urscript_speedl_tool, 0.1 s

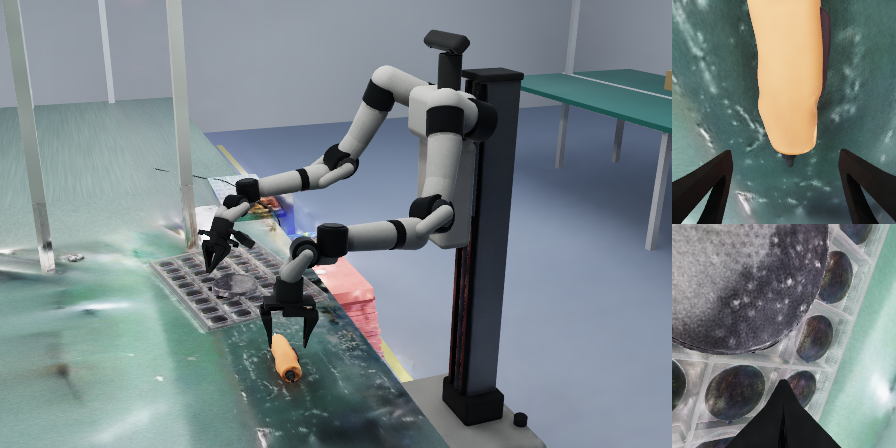R -329 776 1785, -25 81 -53, -50 -58 -65, 0. L -99 747 1344, -4 98 -19, 98 8 18, 67. Camera 826, 0 34 94, 100 0 0

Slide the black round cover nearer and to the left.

speedl(in_tool([0.001, -0.001, 0.015, 0.03, 0.01, 0.01]), a=5) # right
rq_move(255) # right
speedl(in_tool([0.000, 0.000, 0.000, 0.00, 0.03, -0.05]), a=5) # left
rq_move(65) # left
